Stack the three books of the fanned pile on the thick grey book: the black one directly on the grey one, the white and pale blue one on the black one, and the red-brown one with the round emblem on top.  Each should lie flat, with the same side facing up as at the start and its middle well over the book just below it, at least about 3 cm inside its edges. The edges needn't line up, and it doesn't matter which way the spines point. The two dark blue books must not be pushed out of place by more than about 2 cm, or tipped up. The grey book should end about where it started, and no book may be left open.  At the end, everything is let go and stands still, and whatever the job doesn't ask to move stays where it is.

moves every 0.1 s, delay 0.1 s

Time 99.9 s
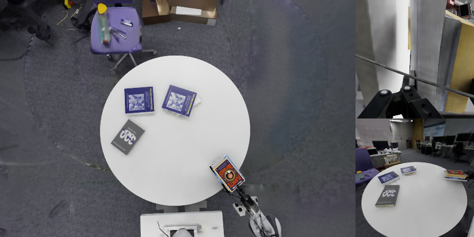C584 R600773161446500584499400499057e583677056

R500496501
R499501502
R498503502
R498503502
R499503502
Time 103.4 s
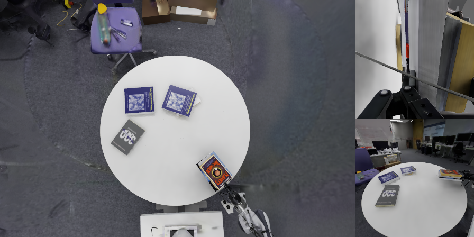C584 R574766169443497582503400498057e581668056

R458486495
R457487496
R452486498499500497490e487471506
R461488496e489474505
R459489497499498497490
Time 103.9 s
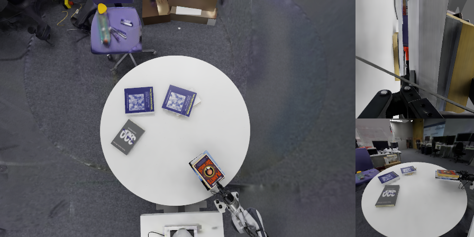C584 R560762171443496582504400498057e579663057

R457491500499498496490
R451491503499498496490
R460493501499498496490
R457494502499497496490
R456495503499496496490
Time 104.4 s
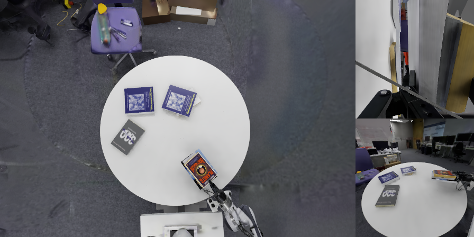C584 R546760174442497581504400499057e578660059

R452494506500496496490
R461495502500497497490
R459496504500496497490
R457497505500496497490
R453497508500496496490
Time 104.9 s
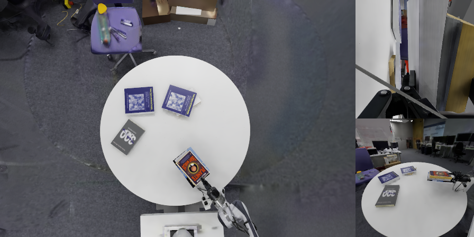C584 R533759179439498579503400500057e577659064

R462497505501497497490
R459498507501496497490
R458500509501496498490e499501521
R454501513501496498490e500505524
R462501509502497498490
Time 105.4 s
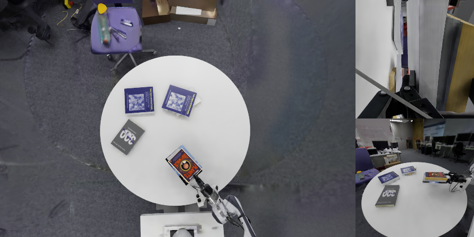C584 R520758184436499577502400501057e577659070

R459501510502496498490
R458501512502496498490
R456502515502496498490
R465501512502497498490
R463502514502496498490
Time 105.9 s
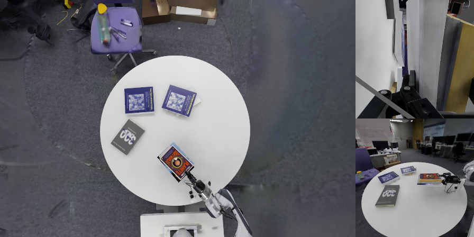C584 R506759189433501574501400502057e577661079

R462502516502496498490
R458503519503496498490
R466502514503497499490
R462503515503496499490
R461503515502496499490
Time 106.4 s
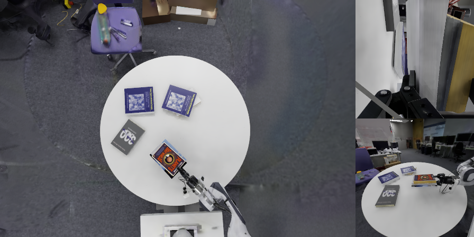C584 R494759195429501571501400502057e576665088

R456503518502496498490
R465502514503497498490
R462502514503496498490
R460503515503496498490
R456504517502496498490
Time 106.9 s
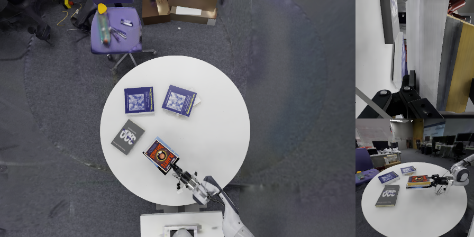C584 R482760201426501568501400502057e574670097

R465503513502497498490
R461503513502496498490
R459503514503496498490
R455503516503496498490
R464503512503497498490
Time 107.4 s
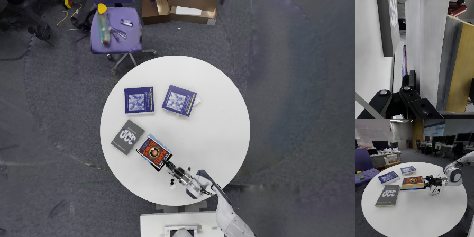C584 R469761208424501565501400503057e570674106

R461503512502497498490
R459504513502497498490e483513527
R455504515502497498490
R463503511502497498490
R460504511502496497490
